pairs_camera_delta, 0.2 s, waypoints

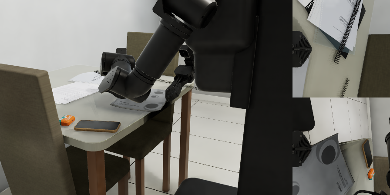R 96 3 1328, -53 74 -41, -76 -20 62, 0. L -87 -59 1514, 8 28 96, 100 3 -9, 0. Camera 439, 0 -95 -31

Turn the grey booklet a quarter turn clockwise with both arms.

R: position x=-5 y=-2 z=+2 rotation rx=+0.0 ry=+0.0 rz=+0.1 | L: position x=+12 y=-6 z=+14 rotation rx=+0.0 ry=+0.9 rz=+0.3
